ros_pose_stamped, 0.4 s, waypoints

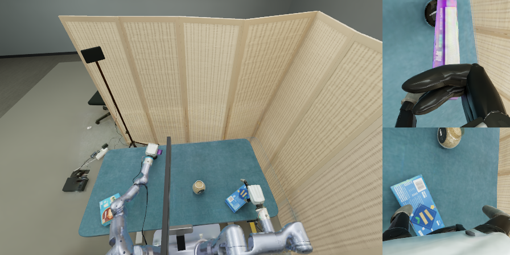R 300 -400 236, 50 36 -79, 83 7 55, 104, tips 1 72 132, -8 165 132, -17 81 89, -32 82 77, -48 77 69. L 673 188 203, 39 -25 -88, 86 -24 45, 35, tips 10 93 117, 30 128 141, 39 79 103, 47 80 80, 66 76 77. Camera -76 -56 1246, 69 -4 -73, -7 -100 -2
right_pose: {position: {x: 0.2999, y: -0.3996, z: 0.2359}, orientation: {x: 0.605, y: 0.728, z: 0.312, w: 0.081}}
right_gripper: {position: 0.1040}
right_thumb: {thumb_x: 0.0013, thumb_y: 0.0720, thumb_z: 0.1324}
right_index: {index_x: -0.0080, index_y: 0.1654, index_z: 0.1322}
right_middle: {middle_x: -0.0172, middle_y: 0.0807, middle_z: 0.0890}
right_ring: {ring_x: -0.0324, ring_y: 0.0818, ring_z: 0.0771}
right_little: {little_x: -0.0484, little_y: 0.0765, little_z: 0.0691}
left_pose: {position: {x: 0.6732, y: 0.1882, z: 0.2033}, orientation: {x: 0.782, y: 0.575, z: 0.086, w: 0.224}}
left_gripper: {position: 0.0350}
left_thumb: {thumb_x: 0.0100, thumb_y: 0.0931, thumb_z: 0.1175}
left_index: {index_x: 0.0303, index_y: 0.1281, index_z: 0.1411}
left_middle: {middle_x: 0.0391, middle_y: 0.0795, middle_z: 0.1029}
left_ring: {ring_x: 0.0473, ring_y: 0.0796, ring_z: 0.0797}
left_little: {little_x: 0.0664, little_y: 0.0757, little_z: 0.0770}

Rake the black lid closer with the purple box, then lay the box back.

left_pose: {position: {x: 0.6758, y: 0.1905, z: 0.2025}, orientation: {x: 0.780, y: 0.579, z: 0.081, w: 0.224}}
left_gripper: {position: 0.0000}
